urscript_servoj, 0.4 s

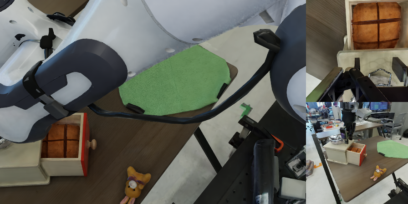R joints 14 40 4 -96 -2 142 -26, 669 219 129, 7 6 -100, -69 72 -1, 55. Camera 236 332 816, 35 -39 -85, -74 -67 0
servoj([0.2391, 0.7060, 0.0741, -1.6798, -0.0303, 2.4829, -0.4473])
rq_move(97)

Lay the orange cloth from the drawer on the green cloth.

servoj([0.2380, 0.6056, 0.0593, -1.7877, -0.0446, 2.4211, -0.4434])
rq_move(98)
